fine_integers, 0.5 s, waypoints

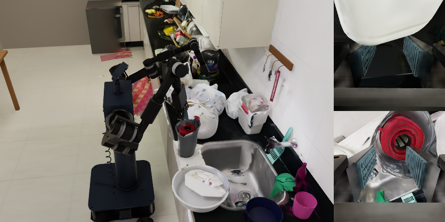R 401 -413 487, 21 4 -98, 46 88 13, 41. L 770 365 265, 45 5 -89, 6 100 8, 38. Base. Head -24 33. Camera 129 -1681 1433, 11 82 -56, 99 -14 0
40052,-41284,48693,7145,28546,1317,4066,77023,36522,26549,1025,26789,894,3808,0,0,0,-4167,5735

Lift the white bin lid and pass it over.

40045,-41278,48685,7139,28546,1309,4315,72583,38480,25400,-146,27842,921,4072,0,1,-11,-4170,5731
